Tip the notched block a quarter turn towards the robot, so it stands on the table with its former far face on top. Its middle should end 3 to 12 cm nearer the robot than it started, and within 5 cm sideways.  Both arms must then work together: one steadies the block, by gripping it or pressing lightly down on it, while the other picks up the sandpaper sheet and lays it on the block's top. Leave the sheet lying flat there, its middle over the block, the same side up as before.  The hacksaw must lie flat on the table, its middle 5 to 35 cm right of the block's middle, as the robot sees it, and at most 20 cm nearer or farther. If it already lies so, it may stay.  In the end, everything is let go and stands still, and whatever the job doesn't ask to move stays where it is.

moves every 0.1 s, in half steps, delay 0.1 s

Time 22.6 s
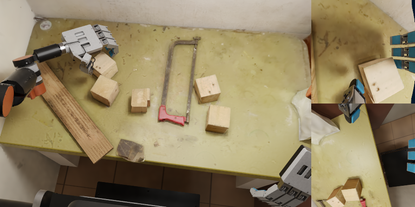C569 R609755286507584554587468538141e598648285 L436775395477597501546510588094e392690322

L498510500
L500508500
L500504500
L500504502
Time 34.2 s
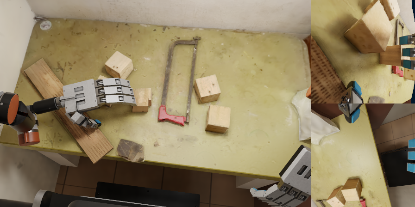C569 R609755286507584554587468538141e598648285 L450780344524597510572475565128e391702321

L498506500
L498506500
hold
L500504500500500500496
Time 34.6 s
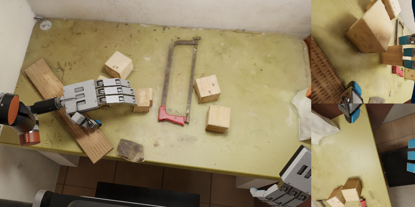C569 R609755286507584554587468538141e598648285 L450780344524596510572475565129e390703320

L498506500
L498504500e488502503
hold
L498502500500500500495
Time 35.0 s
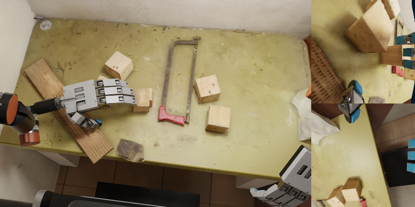C569 R609755286507584554587468538141e598648285 L450780344525596510572475565123e389703321

L498502500500500500495
L496498500
hold
hold
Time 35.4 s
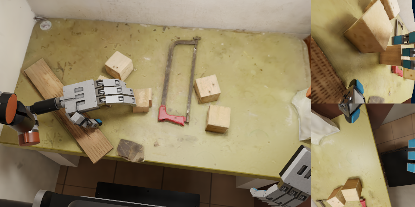C569 R609755286507584554587468538141e598648285 L450780343525596510572475565117e389703321

hold
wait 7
R491508505e498502502
R464526517504504501500e495510509
R427550531507508505500e490520515
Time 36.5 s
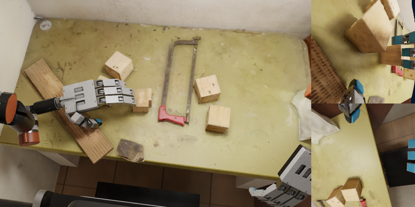C569 R608756286507584554587468537141e598648285 L450780343525596510572475565116e389702321

R388566540507512509500e489532522
R352574542506520513500e485540526
R322572540504528518500e483548528
R300564533498536520500e483552526
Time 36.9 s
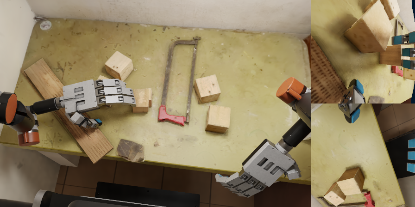C569 R581771296509581558594473523141e595655290 L450780343525596510572475565116e389702321

R289546520491544521500e483556526
R288524510483548524500e485556524
R297504503477550523500e486558520
R316490498470550522500e488554518
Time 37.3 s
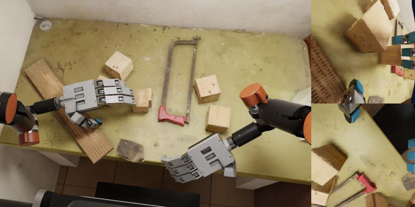C569 R536779301515587546599488490141e592667295 L450780343525596510572475565116e389702321

R342478497466544520500e492550513
R376472495468536516500e493542511
R409474497475528511500e495530507
R449484498485516506500e499518504
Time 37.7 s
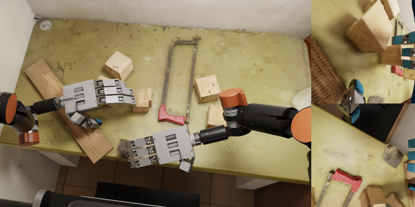C569 R506775300514597520592495462141e590676297 L450780343525596510572475565116e389702321

R482494498494506503500e500508502
hold
hold
hold
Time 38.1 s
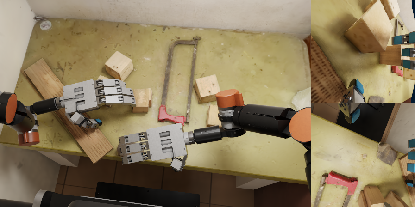C569 R501773300513598515590495457141e589678298 L450780343525596510572475565116e389702321

hold
R497504512
R495508523
R495510525
R495510525
R495510525
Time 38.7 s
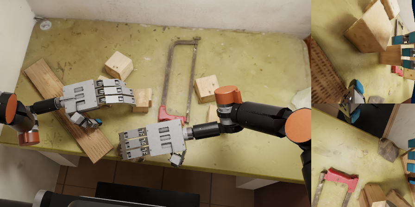C569 R501775304513598515590494457141e587680298 L450780343525596510572475565116e389702321

R495508525
R495506521
R496514513502500502495
R497520506500500502495e504524501
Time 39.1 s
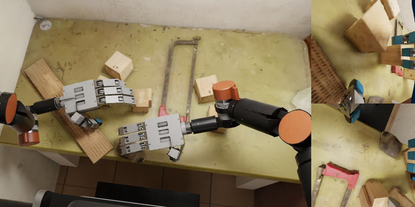C569 R500777309513598515590495457139e585683298 L450780343525596510572475565116e389702321

R499518504
R499516504
R499516504
R499514504
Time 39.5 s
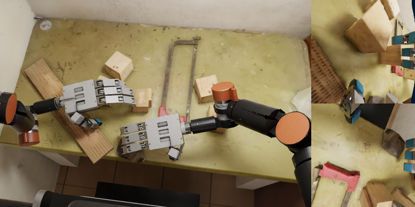C569 R499781310512598515590495457134e585687298 L450780343525596510572475565116e389702321

R498512502
R498510502
R500510502
R500510502
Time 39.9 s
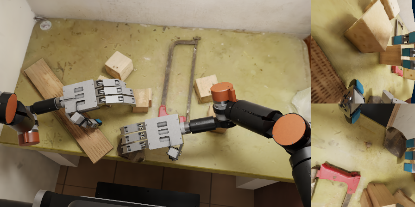C569 R499783311512598515590495457134e584690298 L450780343525596510572475565116e389702321

R498508502
R498506502
R500506502
R500504500
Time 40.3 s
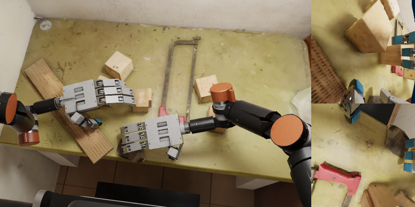C569 R499785312512598515590495457134e583692298 L450780343525596510572475565116e389702321

R500504500
R500506500
R498506500
R498504500
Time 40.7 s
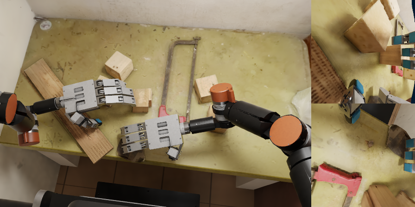C569 R499786312512598515590495457134e583693298 L450780343525596510572475565116e389702321

R500504500
R500504500
R500504500
R500506500
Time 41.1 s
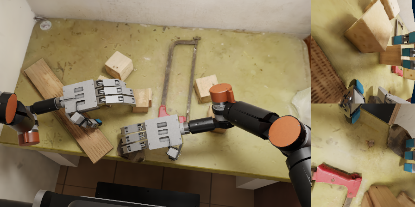C569 R499787312512598515590495457134e582694298 L450780343525596510572475565116e389702321

R500504500
R500504498
R500504498
R500506500
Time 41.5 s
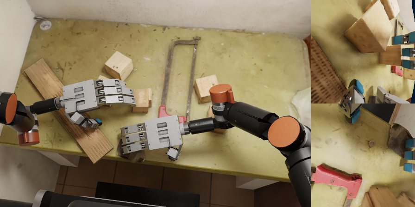C569 R499788312512598515590495457134e582694297 L450780343525596510572475565116e389702321

R500504500500500498495
R500502500502500498495
R500504500502500500495e508506501
R502506502502500500495e506512501
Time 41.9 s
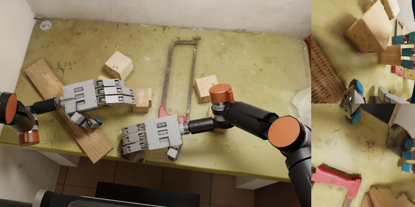C569 R499787311512598514590495457129e582694298 L450780343525596510572475565116e389702321

R502500502500500500495
R505504505502500498495e498508498
R502498502502500500495
R502500502500500500495
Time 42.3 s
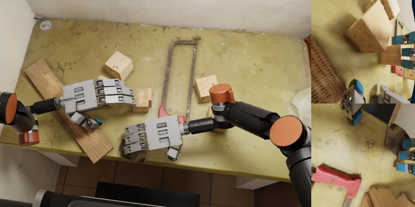C569 R499787311512598515590495457117e583694298 L450780343525596510572475565116e389702321

R502502502500500500495e494508499
hold
hold
hold
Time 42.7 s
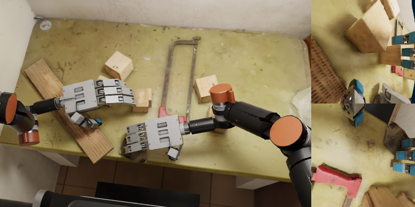C569 R499787311512598515590495457110e584694298 L450780343525596510572475565116e389702321

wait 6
R501500490500512498500
R500502480502526498500
R503502475500528498500
R505502473498528498500
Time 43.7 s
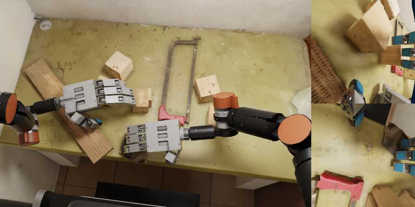C569 R498787308514598514585495447109e590694298 L450780343525596510572475565116e389702321

R503502473500530500500
R501502474498530500500
R499504472496528500500
R496504470496528500500
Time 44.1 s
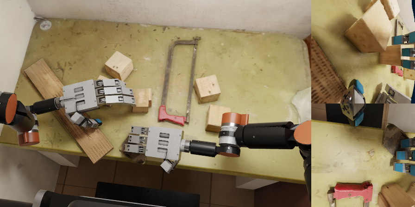C569 R498787304517598512571496430109e602703297 L450780343525596510572475565116e389702321

R494504470494530501500
R492504469494530501500
R490504469496528499500
R488504469498528498500
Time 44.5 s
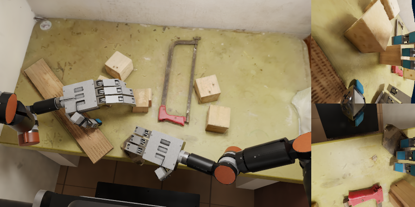C569 R497787299519598507553496416109e605715293 L450780343525596510572475565116e389702321

R493504479498514500500
R492504481498512500500
R490504481498522500500
R492504481498516500500
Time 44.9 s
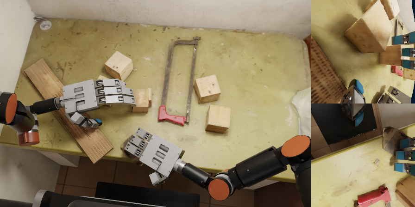C569 R495787296519598504542495409109e600720292 L450780343525596510572475565116e389702321

R492504485500514500500
R490504485500518500500
R488502483498516498500
R493502489498510498500
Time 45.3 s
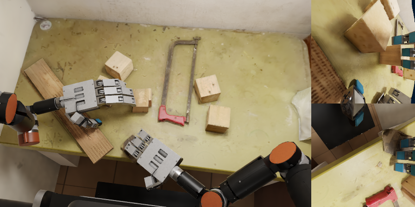C569 R493787293520598501528495404109e592727288 L450780343525596510572475565116e389702321

R495506491502508500500
R495508489506510499500
R493508489506510499500
R497510492510504499500
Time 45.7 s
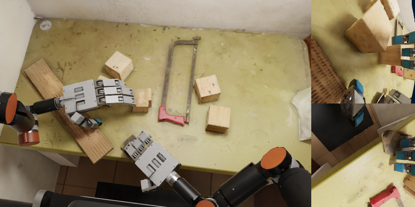C569 R492787292520598502520498402109e587731285 L450780343525596510572475565116e389702321

R500512496514498498500
R502512498514496498500
R502510498512498499500e502524482
R502510498512500499500e502526482
